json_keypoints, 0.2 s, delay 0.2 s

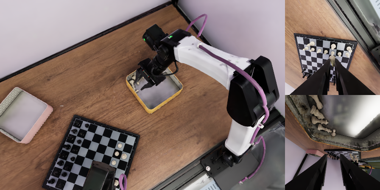R 392 -155 103, 5 58 -81, -97 -18 -18, 30. L 134 115 113, 4 -16 -99, -74 66 -14, 9. Camera 152 -9 750, 29 -19 -94, -52 -86 2
{"right": {"points": [385.6, -224.5, 201.0, 415.6, -150.4, 108.1, 367.4, -159.2, 98.9]}, "left": {"points": [129.1, 133.9, 231.8, 123.2, 124.4, 111.4, 144.6, 105.3, 115.4]}}

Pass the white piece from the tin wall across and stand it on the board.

{"right": {"points": [389.2, -232.6, 179.1, 420.5, -163.8, 82.6, 371.6, -168.6, 76.1]}, "left": {"points": [125.3, 140.6, 197.1, 103.3, 132.7, 79.0, 118.5, 119.0, 78.8]}}
